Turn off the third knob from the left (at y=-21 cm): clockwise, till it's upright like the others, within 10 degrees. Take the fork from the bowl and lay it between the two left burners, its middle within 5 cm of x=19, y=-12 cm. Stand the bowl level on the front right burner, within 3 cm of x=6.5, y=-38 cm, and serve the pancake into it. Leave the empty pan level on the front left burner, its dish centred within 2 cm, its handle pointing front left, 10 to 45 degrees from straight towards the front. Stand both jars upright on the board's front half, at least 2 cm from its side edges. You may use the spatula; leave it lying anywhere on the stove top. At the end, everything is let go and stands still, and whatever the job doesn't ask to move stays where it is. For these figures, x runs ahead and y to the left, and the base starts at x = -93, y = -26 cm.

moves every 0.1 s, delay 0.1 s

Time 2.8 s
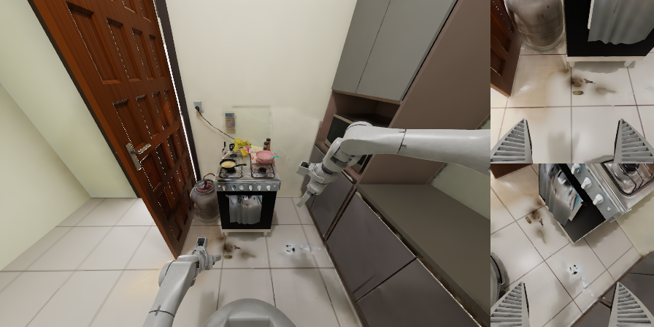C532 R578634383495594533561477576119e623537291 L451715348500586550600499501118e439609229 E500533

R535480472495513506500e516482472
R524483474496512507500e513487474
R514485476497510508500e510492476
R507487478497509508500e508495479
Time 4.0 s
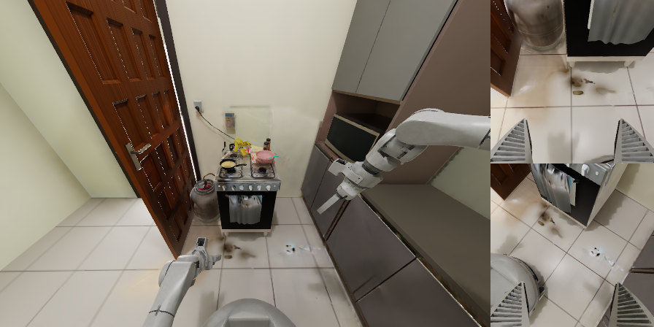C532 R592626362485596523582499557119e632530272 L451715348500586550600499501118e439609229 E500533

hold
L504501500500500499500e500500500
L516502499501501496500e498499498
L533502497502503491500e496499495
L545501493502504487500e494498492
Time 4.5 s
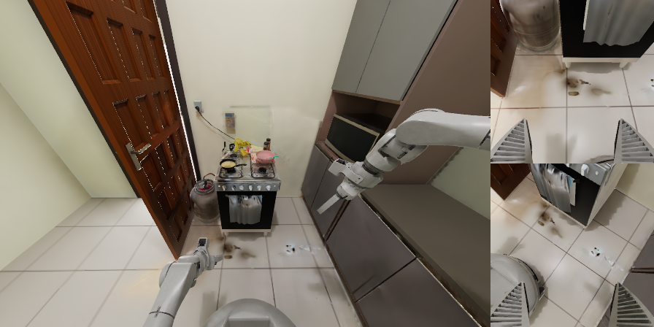C532 R593626362485596523582499557119e632530272 L456715348505586551600495500118e439609228 E500533

L557498489503504483500e492497490
L564494486503504480500e491496488
L567489481503504477500e490495487
L567482478503503475500e488495486
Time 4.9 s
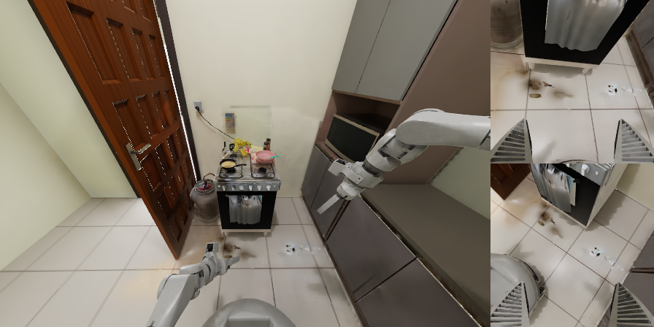C532 R593626362485596523582500557119e632530272 L485711344534576555593464492118e435608223 E500533

L563476475502501474500e488494485
L555471475502498474500e488493484
L545467475502496474500e487492484
L533466476501495475500e487491484
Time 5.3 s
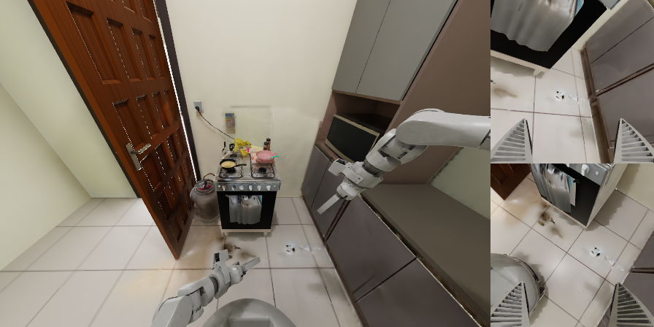C532 R593626362485596523582500557119e632530272 L508699336558558558575434491118e431605218 E500533

L520467479500493477500e487491485
L509470482499491478500e488491485
L498475485499490481500e489491486
L491480487498489484500e490491488
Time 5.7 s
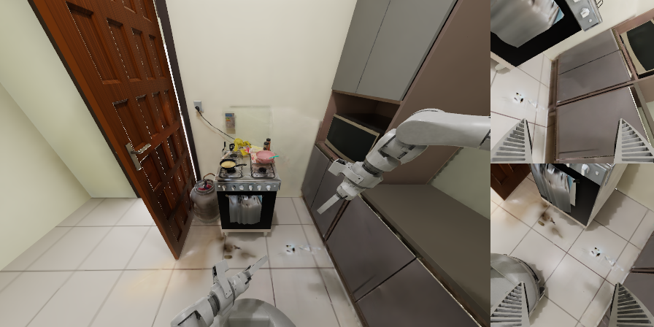C532 R593626362485596523582500557119e632530272 L516683328567533567545411499118e426602212 E500533

L485485489498489486500e490492489
L482491490498491489500e492493491
L483495492498492492500e493494493
L487497494498494494500e495495495
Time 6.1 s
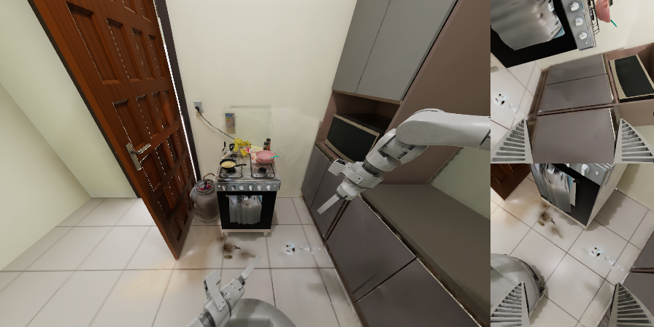C532 R593626362485596523582500557119e632530272 L511678325562524574530405506118e424599208 E500533

L490500496499496497500e497497497
L495501499e499499499
L498501499
hold
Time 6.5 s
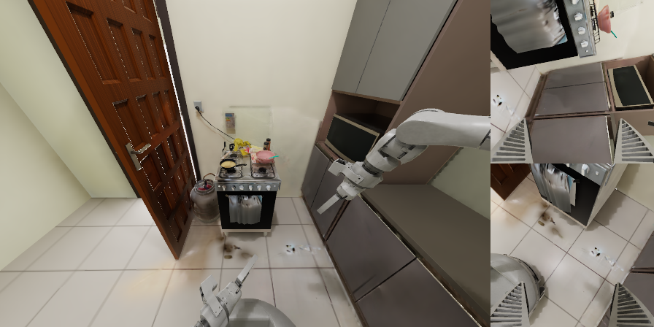C532 R593626362485596523582500557119e632530272 L508677324560522577526404508118e423598207 E500533

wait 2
B505500502
B510499503
B515499503
B519499504
B521498504
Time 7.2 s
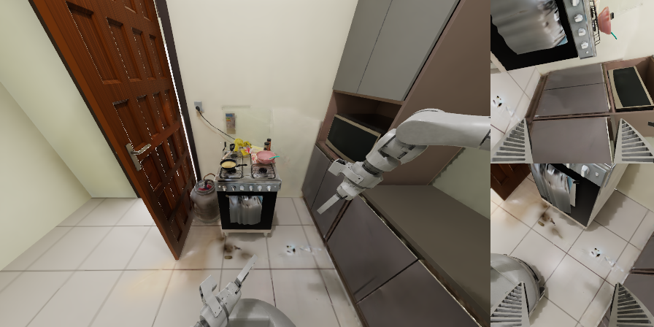C532 R592625362485596523583500556119e630529271 L507677325561522576526404508118e420597209 E500533

B521498505
B521497505
B521497505
B521497504
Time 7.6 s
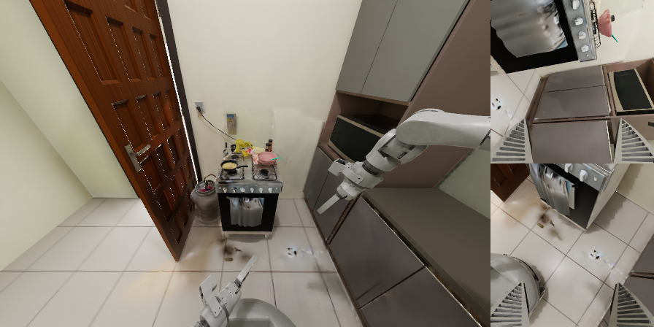C532 R594625364485596523582500557119e633529274 L510677327560522577526404508118e424597210 E500533

B521497504
B522497504
B522497504
B522497505
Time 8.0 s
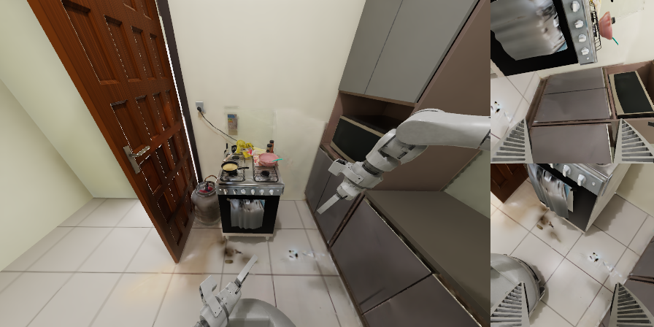C532 R595624364484596523581500558119e636528275 L511675325558522578525404508118e428596207 E500533

B522497505
B521497505
B521497505
B521497504
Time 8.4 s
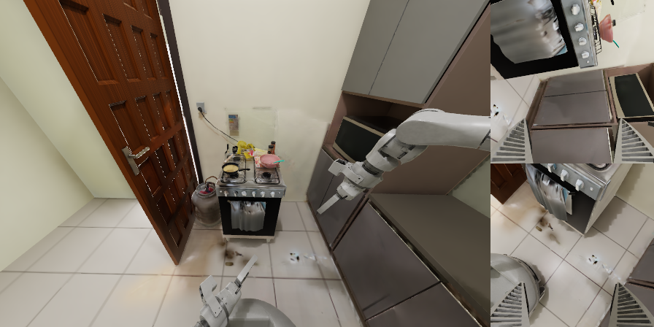C532 R593623362485596523583500556119e631527271 L508675325561522576526404508118e421595208 E500533

B521497504
B521497504
B522497505
B522497505
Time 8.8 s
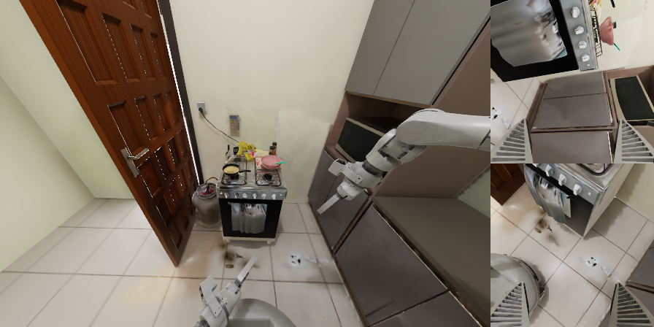C533 R594626362485596523583500556119e632530272 L509677325560522577526404508118e423598208 E500533

B522497505
B522497504
B521497504
B521497504
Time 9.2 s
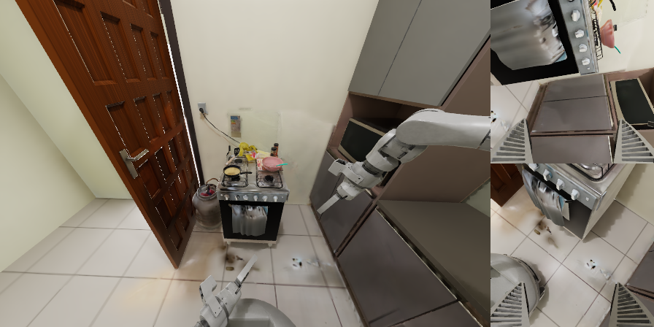C532 R594625361485596523583500556119e632529270 L509676324560522576526404508118e422597207 E500533

B521497504
B521497505
B521497505
B521496505
